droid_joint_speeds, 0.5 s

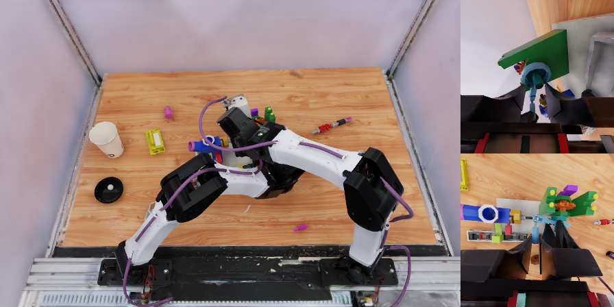R joints 50 104 83 -31 25 21, 338 0 145, 68 16 -71, 32 -94 10, 14. L joints -62 132 84 9 -65 73, 380 -46 102, 95 14 -27, -30 28 -91, 43. Camera -179 3 955, 51 4 -86, 1 -100 -4

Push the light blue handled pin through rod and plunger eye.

[0.00, -0.01, -0.01, 0.00, 0.00, 0.00, 1.00, -0.01, 0.00, 0.00, -0.03, -0.01, -0.03, 0.99]
